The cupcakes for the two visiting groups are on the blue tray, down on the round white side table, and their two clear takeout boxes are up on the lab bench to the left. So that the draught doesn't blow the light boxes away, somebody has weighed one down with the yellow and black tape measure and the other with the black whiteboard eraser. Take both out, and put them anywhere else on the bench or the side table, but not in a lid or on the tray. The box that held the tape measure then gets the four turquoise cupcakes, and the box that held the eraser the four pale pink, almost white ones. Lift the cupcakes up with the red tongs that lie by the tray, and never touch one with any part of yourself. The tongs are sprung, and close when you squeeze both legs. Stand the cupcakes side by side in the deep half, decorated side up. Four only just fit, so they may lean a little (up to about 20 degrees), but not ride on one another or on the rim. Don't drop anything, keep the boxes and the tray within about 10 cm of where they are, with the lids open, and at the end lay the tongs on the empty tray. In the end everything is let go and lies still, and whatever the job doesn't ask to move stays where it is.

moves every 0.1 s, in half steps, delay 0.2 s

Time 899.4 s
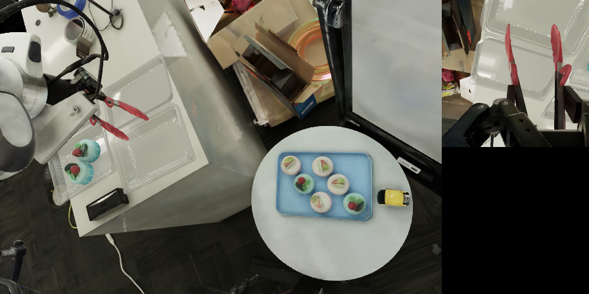C564 R378618309484596522420500440055e425546181

R582500511506490506500
R564498510506492506500
R568502509506490506500
R571506506506490506500
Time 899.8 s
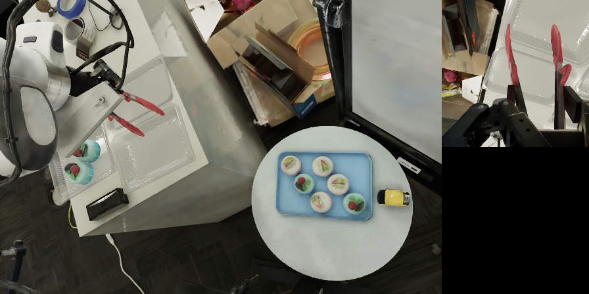C564 R389618310483596522422500438055e428545179

R582510503506488506500
R564508504506490506500
R566514501506490506500
R568520500506490506500
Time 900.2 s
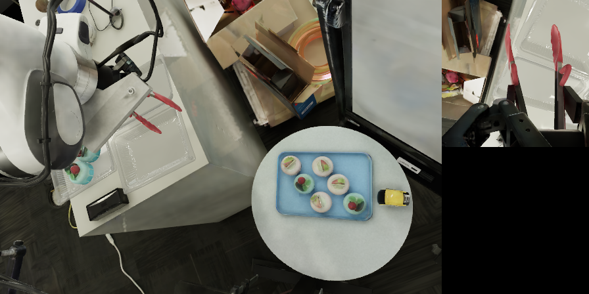C564 R400619311482596521424500435055e431544179

R578526499506488506500
R559520500507492504500
R561528499507492504500
R558536496507490504500
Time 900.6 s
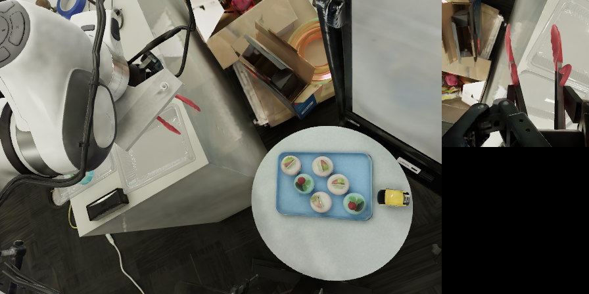C564 R411623309480596519427499432055e433544178

R566546493507488504500
R552534496508492503500
R551542494510492504500
R550548490510490504500
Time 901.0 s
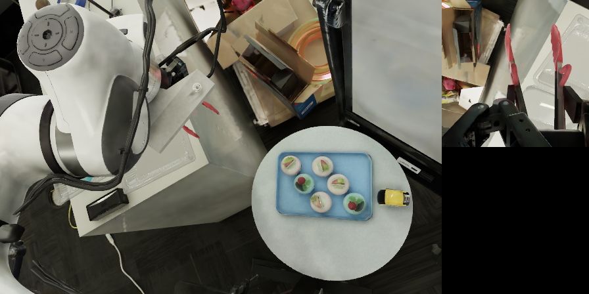C564 R420629307480596517430498429055e435544178

R552560484510490504500
R544546490510492504500
R541550487508494503500
R538556484508492503500
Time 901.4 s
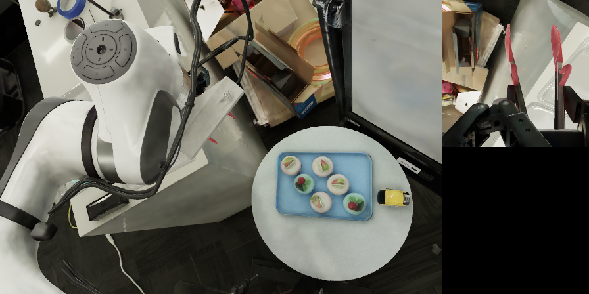C564 R427637304478596516433497426055e436544177

R540568480508492503500
R533552487510494504500
R534556486510494501500
R535562487510494501500
